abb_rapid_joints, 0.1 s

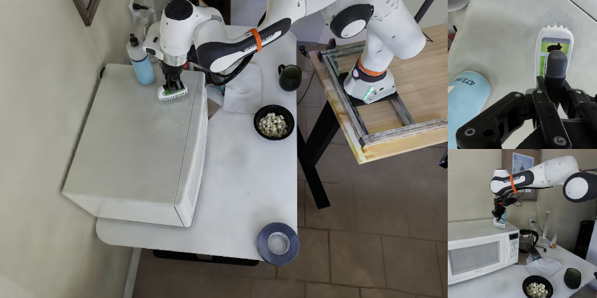R joints 8 42 -9 -60 -1 114 -12, 804 16 379, 18 -11 -98, -22 96 -15, 19. Camera 782 720 1275, -10 -43 -90, -97 23 0
MoveAbsJ [8.5,42.1,-8.9,-59.8,-1.3,113.6,-11.8], vmax, fine, tool0;
g_MoveTo 19.5;

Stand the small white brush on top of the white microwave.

MoveAbsJ [8.3,45.4,-8.9,-56.9,-1.3,114.1,-11.8], vmax, fine, tool0;
g_MoveTo 0.3;
